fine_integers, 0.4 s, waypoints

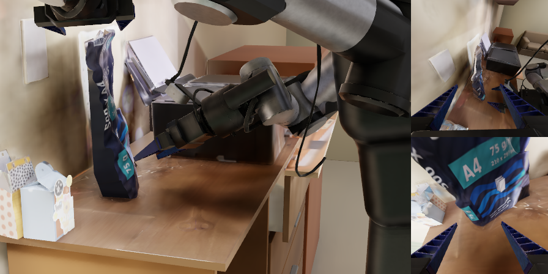R 458 -46 93, 88 1 -47, -10 -97 -22, 103. L 523 61 360, 28 -89 -36, -94 -33 8, 102. Camera 26 1054 424, 26 -93 -24, -96 -27 0
45809,-4585,9295,-25620,3009,-15398,10340,52276,6064,36005,17713,-11933,11388,10207

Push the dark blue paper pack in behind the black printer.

45869,-3799,8675,-25655,3206,-15437,10340,51986,6466,36220,17750,-11965,11340,10304
